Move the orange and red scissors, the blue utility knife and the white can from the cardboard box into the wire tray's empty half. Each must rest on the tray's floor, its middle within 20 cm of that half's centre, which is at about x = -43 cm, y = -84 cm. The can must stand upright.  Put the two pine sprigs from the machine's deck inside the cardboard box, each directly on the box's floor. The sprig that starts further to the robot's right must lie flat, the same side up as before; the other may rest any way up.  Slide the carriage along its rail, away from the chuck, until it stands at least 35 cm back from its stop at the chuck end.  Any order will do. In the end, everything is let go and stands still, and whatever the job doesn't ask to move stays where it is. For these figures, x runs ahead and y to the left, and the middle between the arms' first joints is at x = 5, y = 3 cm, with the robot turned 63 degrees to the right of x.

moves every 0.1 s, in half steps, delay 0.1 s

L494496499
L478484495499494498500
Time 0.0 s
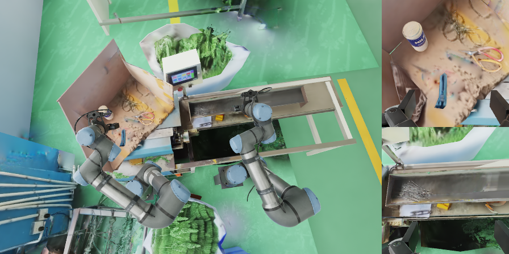C573 R574779368491587548599503513087 L380780338492588547599501515088

L453466489495486496500
L429448481493478493500
L408436470489474490500
L391426457490468487500
L378418444489464486500
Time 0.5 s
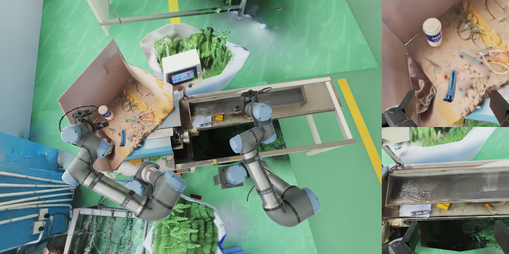C573 R574779368491587548599503513087 L366770334490591541596498529088

L370412428489460486500
L369410414488458484500
L373412398488456481500
L380416386489454479500
L389420376490454480500
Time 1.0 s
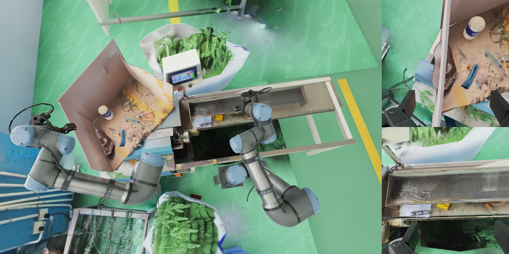C573 R574779367491587548599503513087 L338751315491595529581490558088

L401428371492454479500
L416438366493456481500
L432446368495458480500
L447454373496462482500
L460462383498466482500
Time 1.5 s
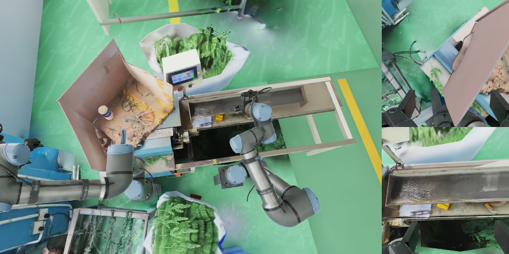C573 R574779367491587548599503513087 L318735285498598521553483583088

L473472399498472485500
L481480417499476487500
L490486438499482491500
L495490461500488496500
L497496483
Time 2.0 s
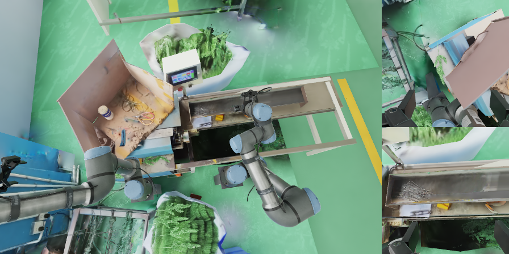C573 R574779367491587548599503513087 L313730266504598520535480592088

L498500497
hold
hold
hold
hold
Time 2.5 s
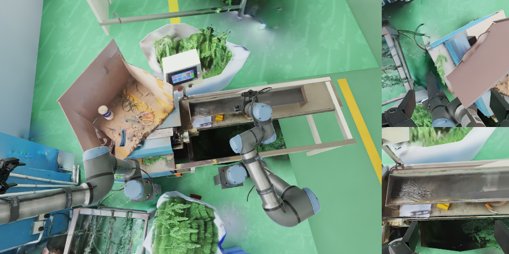C573 R574779367491587548599503513087 L312730264504598520532480592088

R474490519503494501500
R401464564509478504500
R293432617520458509500
R183414641527440514500
R269442590520458509500
R225448565521454511500
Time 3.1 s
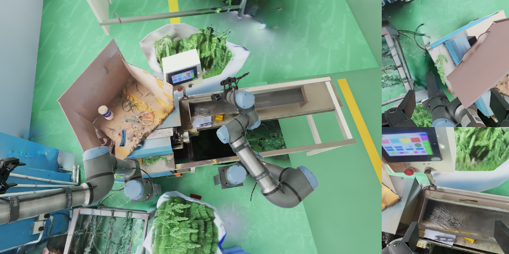C573 R543769385476581553594505535087 L312729264504598520532480592088

R169448537523448514500
R204458529520454513500
R236472488516460514500
R261480468513464513500
R291484468511468510500
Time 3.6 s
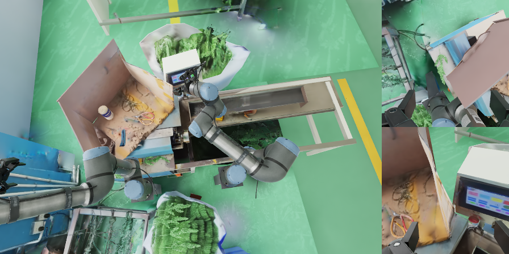C573 R475758392448568551573505568087 L312729264504598520532480592088

R392496478506484506500
R464498492504494502500
R472498494
hold
hold
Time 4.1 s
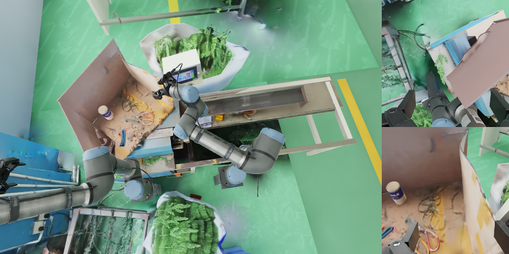C573 R452757388439564547565505576087 L312729264504598520532480592088

hold
R488504503
R453516508501496502500
R404536515502492503500
R356560519505486504500
R320588518506484506500
R295614512507480507500
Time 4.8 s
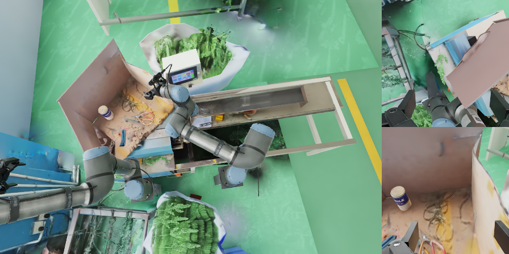C573 R434764391435561545560504580087 L312729264504598520532480592088

R280640503508478509500
R280660491508476509500
R289680476508476509500
R307688462508478509500
R332690454508480509500
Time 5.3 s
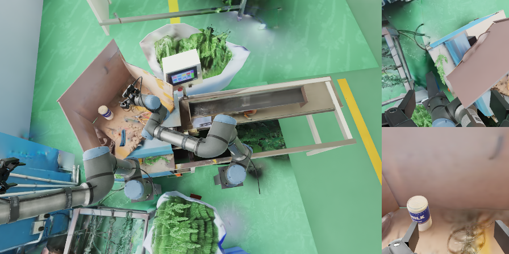C573 R386798390424554537545503589087 L312729264504598520532480592088

R362678449507482507500
R394658451506484506500
R424624458505488504500
R455578474502492503500
R480536487
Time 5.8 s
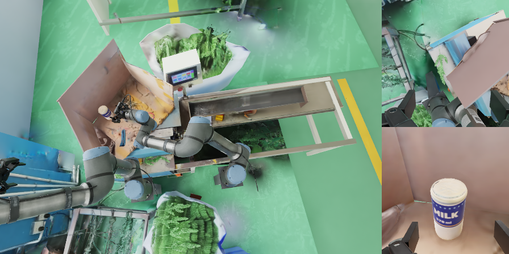C573 R360833380417548529533500594087 L312729264504598520532480592088

R495510496
hold
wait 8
R489506502
R478512507
R471516511
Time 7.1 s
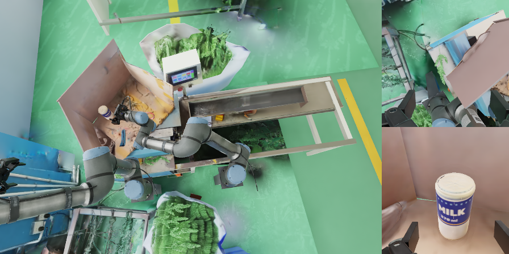C573 R358836379417547528532500595087 L312729264504598520532480592088

R474516511
R474516511
R474516511
R474516511
R478512509
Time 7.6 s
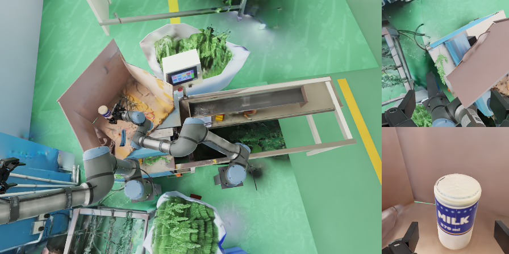C573 R351840381416547528532500595087 L312729264504598520532480592088

R478512509
R476514510
R474516511
R474516511
R474514511
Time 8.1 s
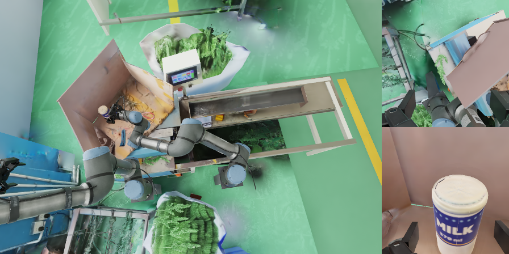C573 R345844383416547528532500595087 L312729264504598520532480592088

R474516511503500501500
R474514511
R479514511
R487506506500500500460
R497502502500500500460
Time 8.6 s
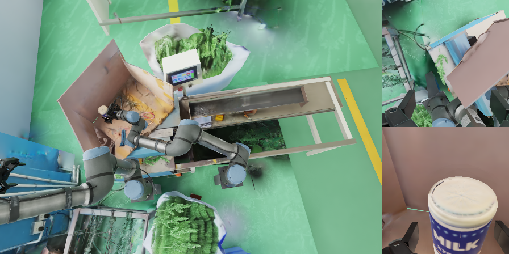C573 R340848385416547529532499595087 L312729264504598520532480592088

R501498502500500500460
R501498502500500500460
R501500502500500500460
R501498502500500500460
R501498502500500500460
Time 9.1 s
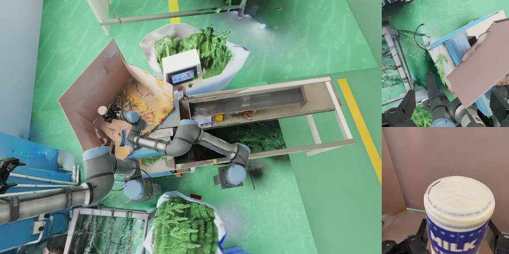C573 R339848385416547529532499595066 L312729264504598520532480592088

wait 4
R500460500
R500420500
R530390491
R560388484
R585394478
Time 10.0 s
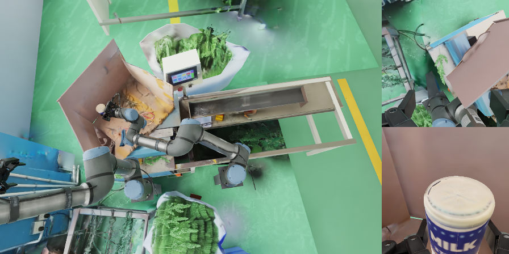C573 R343836385417547528532499595066 L312729264504598520532480592088

R583394479
R552432484
R522466493
R497494499
R497496499
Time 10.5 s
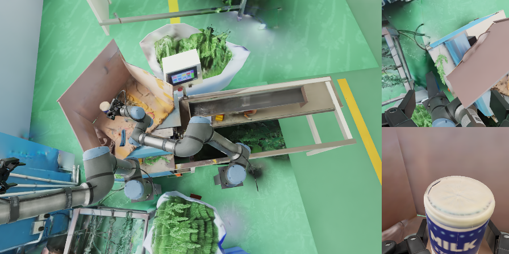C573 R355821381417547529532499595066 L312729264504598520532480592088

R497496499
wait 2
R504498500
R518492503499504498490
R540484508499508498490
R566468515497514499490
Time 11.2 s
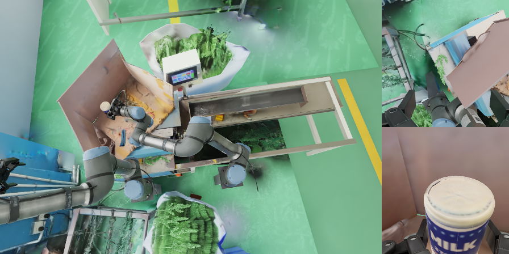C573 R357820382417547529533499594066 L312729264504598520532480592088

R589462518497516499490
R611458520499520498490
R633456521499522498490
R655456519499526498490
R675458516497528499490
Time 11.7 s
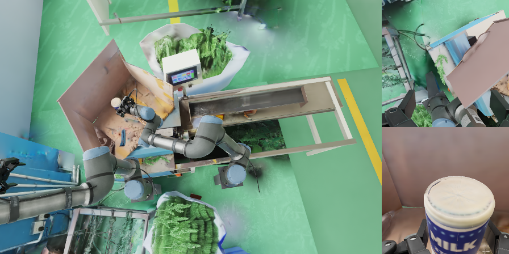C573 R380813385423549540546500589066 L312729264504598520532480592088

R693464511499530498490
R709470506500530500490
R724480500500532500490
R734490493500532500490
R741504489500532500490
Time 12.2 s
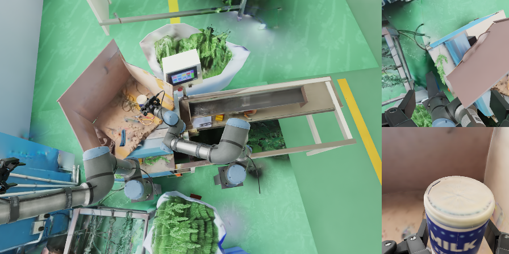C573 R426807387435550557566500575066 L312729264504598520532480592088

R740514485501532502490
R740526480501532502490
R732532475503530501490
R723540472503528501490
R707546470503526501490
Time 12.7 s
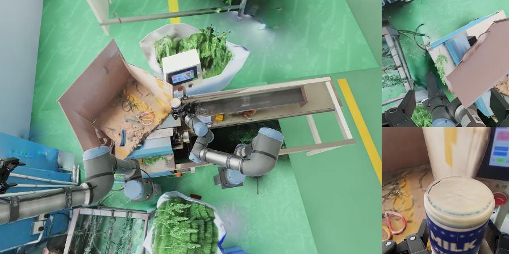C573 R480812382450549571582500557066 L312729264504598520532480592088

R688548472503524501490
R667548473503522501490
R642544475503520501490
R616538477503516501490
R584530483503510501490
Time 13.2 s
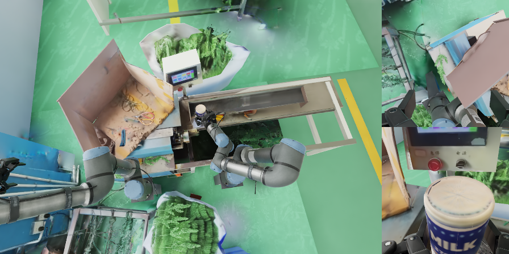C573 R519822376464548580591499542066 L312729264504598520532480592088

R550520490
R524508497
R507502500
hold
hold
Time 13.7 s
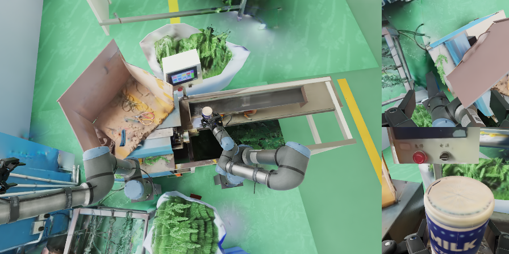C573 R528825374466547582592499539066 L312729264504598520532480592088

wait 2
R502500503500502500490
R507496515500506500490
R516488533498510501490
R524480553497514499490
R533476571497518499490
R546476589497522499490
R563476609497526499490
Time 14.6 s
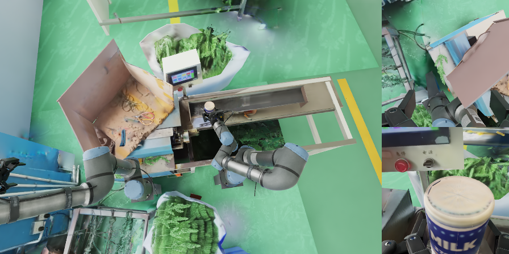C573 R533822385474548584596499529066 L312729264504598520532480592088

R584476624497528499490
R607480638498530501490
R636486646498532501490
R666494653498532501490
R697500650498534501490
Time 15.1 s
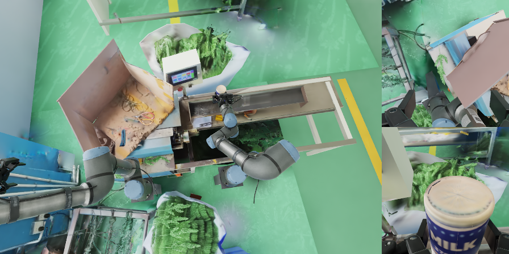C573 R556818415494550587600500507066 L312729264504598520532480592088

R730508642498534501490
R757516625500536500490
R781528603500534500490
R797534576503534501490
R809540545503532501490
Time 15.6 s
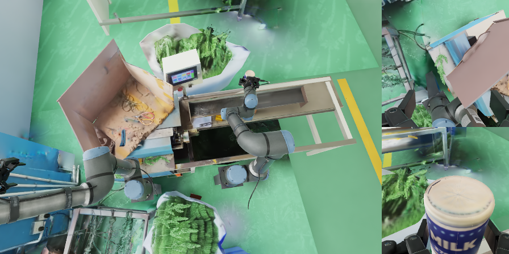C573 R612821444518550585598501479066 L312729264504598520532480592088

R807544516502532499490
R796546487502528499490
R775546465502526499490
R751546449503524498490
R715542441502520499490
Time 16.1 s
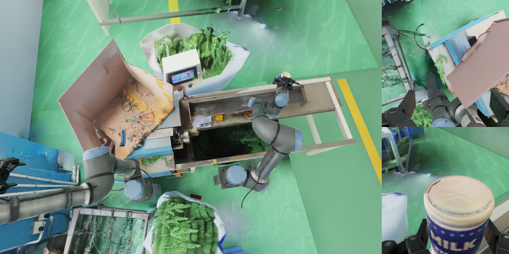C573 R680831444537548579590501457066 L312729264504598520532480592088

R676536442502516499490
R627526451502512499490
R575518470501508497490
R532506487
R508502497
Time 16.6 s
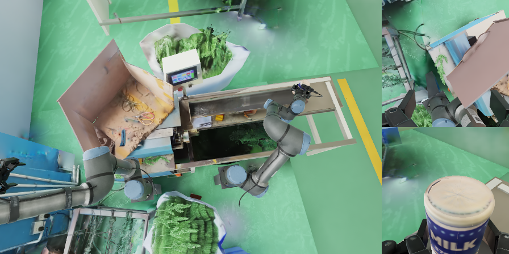C573 R712838433546547575585500447066 L312729264504598520532480592088

hold
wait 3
R500512500
R498522501
R498532501
R498536501
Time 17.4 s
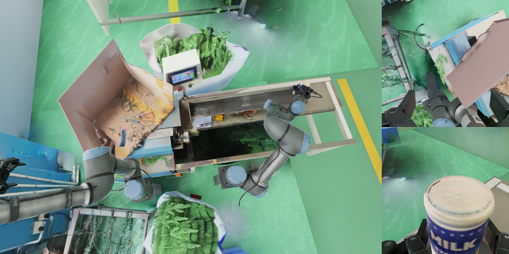C573 R713840433547547575585500447066 L312729264504598520532480592088

R498536501
R498536501499498503490
R498526501
R500526500
R500524500
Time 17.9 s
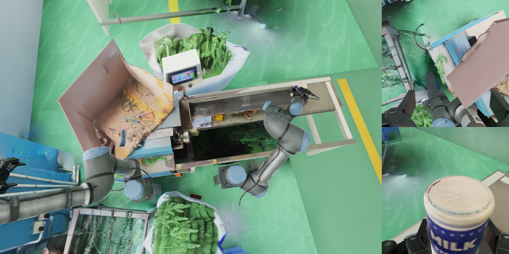C573 R712847433545547575586500448066 L312729264504598520532480592088

R500532500
R498534501
R498536501
R498534501
R498524501
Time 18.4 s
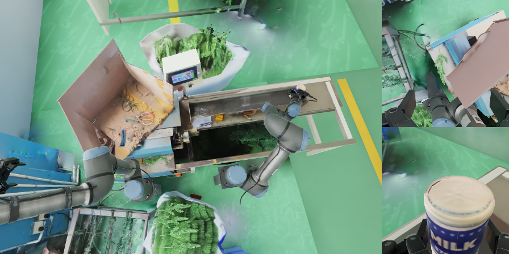C573 R713853433545547575585500448066 L312729264504598520532480592088

R498512501500500500522
R498504501500500500522
R498504501500500500522
R498502501500500500514
R498502501
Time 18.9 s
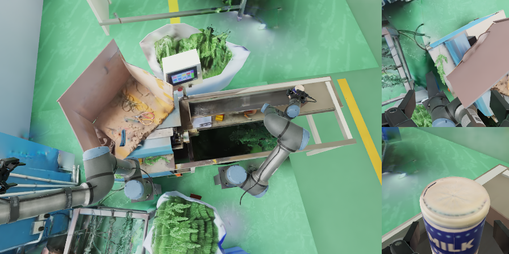C573 R713856433546547576585500448087 L312729264504598520532480592088

hold
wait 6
R485466472
R468432445
R455400424
R456398426
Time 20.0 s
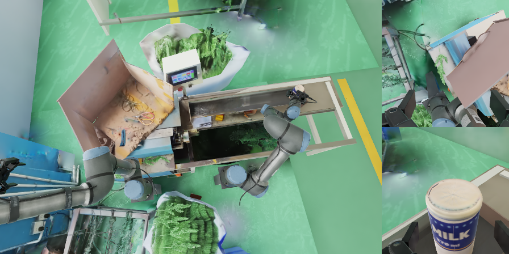C573 R709850427545547575585500448088 L312729264504598520532480592088

R456398426
R456400426
R472404451
R489410479
R502444499
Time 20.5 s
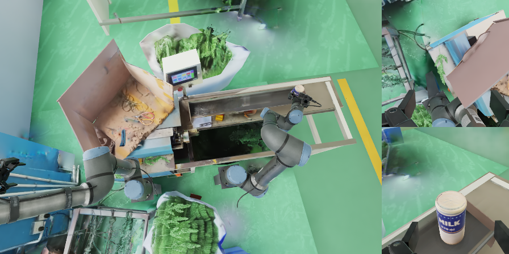C573 R700828413545547575586500448088 L312729264504598520532480592088

R502472499
R502494499
R502494499
R502494499
R502496499
hold
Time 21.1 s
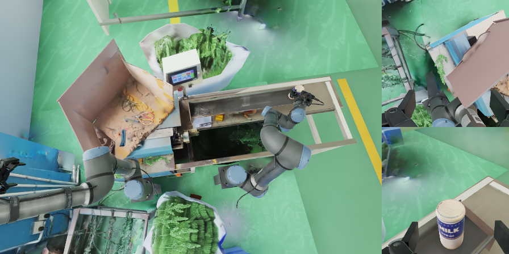C573 R700823413546547575585501448088 L312729264504598520532480592088

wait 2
R488498507497498499500
R455494526493488497500
R404488550487476494500
R349484571480462491500
R297480579474452488500
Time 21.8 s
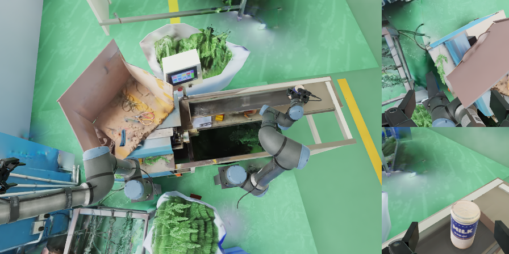C573 R690821419540550577590496457088 L312729264504598520532480592088

R253478576471442483500
R216476562468432480500
R190476535466422476500
R295486512479448485500
R288488489479444482500
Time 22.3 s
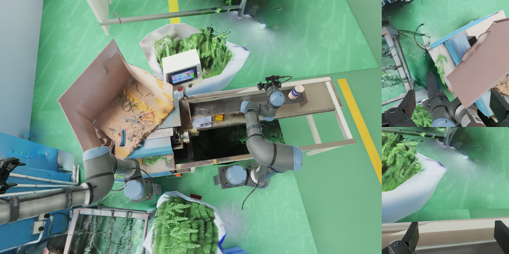C573 R631815432509565576597477508088 L312729264504598520532480592088

R259492462477434479500
R286490464481440481500
R299492439483440480500
R285498408482430476500
R309496416483438477500
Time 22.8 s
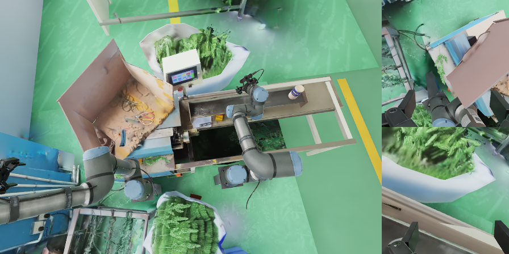C573 R585813424487575564579468553088 L312729264504598520532480592088

R337500401486440478500
R337502375485432476500
R296502323484408470500
R339506322486414473500
R376510332490424476500
